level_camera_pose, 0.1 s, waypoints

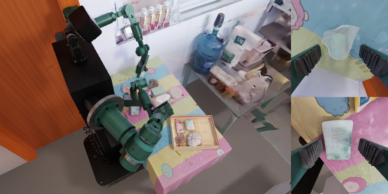R -76 1196 747, 1 100 6, 100 -1 -1, 71. L -46 1193 1104, -17 98 7, -39 0 -92, 75. Camera 1230, 0 81 58, 100 0 0
R481799437501600506600499499071 L488798526483598507461500408075

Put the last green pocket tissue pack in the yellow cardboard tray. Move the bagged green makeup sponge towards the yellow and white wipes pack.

R481801437501600507600500499072 L488800526483598507461500408076
